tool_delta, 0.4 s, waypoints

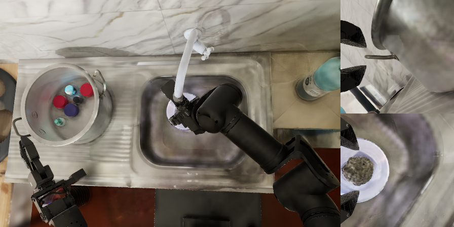R -81 917 150, -21 94 27, 79 0 62, 79. L -605 728 23, -52 -4 85, -65 67 -37, 35. Camera 1008, -14 98 14, 99 14 0

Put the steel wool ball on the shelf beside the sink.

R474502564500500500499 L500500554500500500499
